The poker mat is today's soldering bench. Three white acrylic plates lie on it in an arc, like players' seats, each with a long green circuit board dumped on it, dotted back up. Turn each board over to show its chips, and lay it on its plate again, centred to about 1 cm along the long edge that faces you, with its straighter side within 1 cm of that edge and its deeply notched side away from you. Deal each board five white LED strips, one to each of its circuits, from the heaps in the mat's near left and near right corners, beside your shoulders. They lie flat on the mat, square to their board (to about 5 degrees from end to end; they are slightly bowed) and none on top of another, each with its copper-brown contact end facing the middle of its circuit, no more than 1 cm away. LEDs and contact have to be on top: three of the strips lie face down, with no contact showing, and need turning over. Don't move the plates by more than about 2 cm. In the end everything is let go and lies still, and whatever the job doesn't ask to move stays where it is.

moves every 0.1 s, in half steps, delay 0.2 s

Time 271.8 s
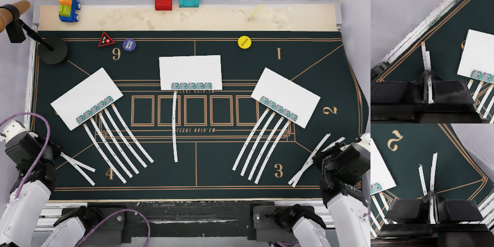C583 R622701248551576541562501422009 L389702253450577540564501577009

R499496504500500500504 L505498506502502499504
R501494502 L505494506
R503486503502502499500 L500486506
R503480503 L498476506
R501468502502504501500 L501462504
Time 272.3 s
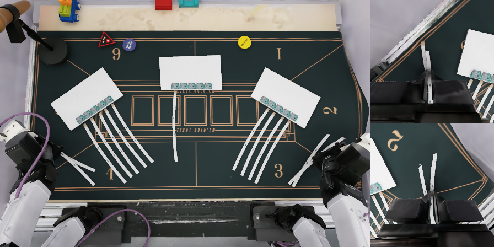C583 R622701248551576541562501422008 L389702253451577541564501577009

R500456500500506500500 L506448502501498498500
R495444511 L511434518
R490438520 L517428534503496503500
R487452523 L515444534
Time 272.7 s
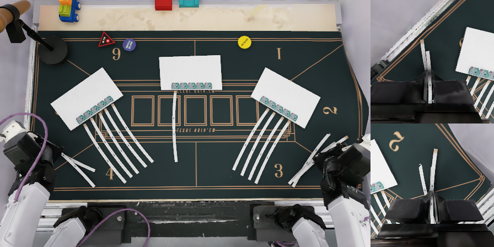C583 R622698247551575541562500421008 L391699253453578541564499576009

R489468518499504502500 L506460521500496506500
R493480510502504501500 L495470509500494508500
R495484511 L493472510500496508500
R497480518504500499500 L491466518504498509500
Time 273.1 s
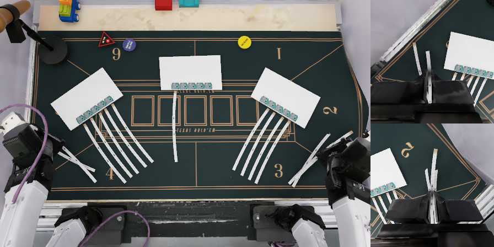C583 R620692251552575541562500422008 L395694258455578543566497575009

R498480520 L489466522505498510500
R501478519 L487470517504498509500
R499482516 L486472513504496509500
R500484513 L484472512504496509500
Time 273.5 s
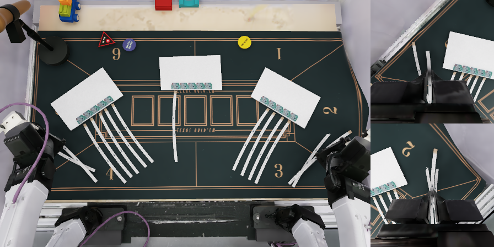C583 R619692251551575542563500422008 L396693259455578543566497575009

R500484513 L484472512504496509500
R501484511 L484472512504496509500
R501486511 L486476511502498509500
R501494504 L491484504
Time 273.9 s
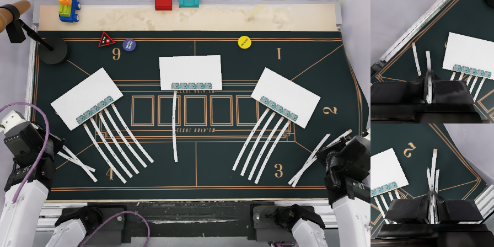C583 R619691252551575542563501422008 L395692259454577543566497575009

L496494499
L499500496
hold
hold
